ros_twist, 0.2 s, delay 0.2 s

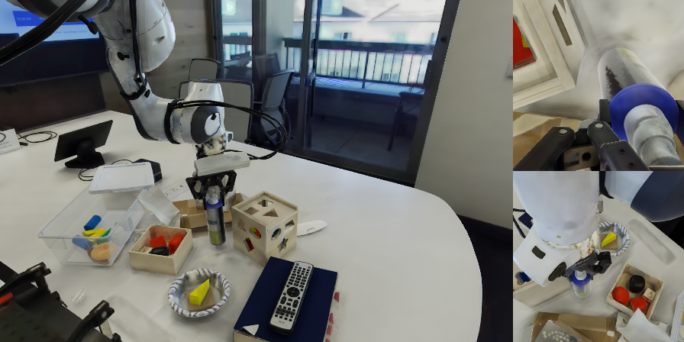R 621 -37 155, 1 1 -100, -81 59 0, 49. Camera -1 -543 642, 78 45 -44, 50 -87 -1

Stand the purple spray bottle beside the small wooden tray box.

twist: {linear: {x: -0.094, y: 0.021, z: -0.029}, angular: {x: 0.00, y: 0.01, z: -0.92}}
gripper: {position: 0.009}
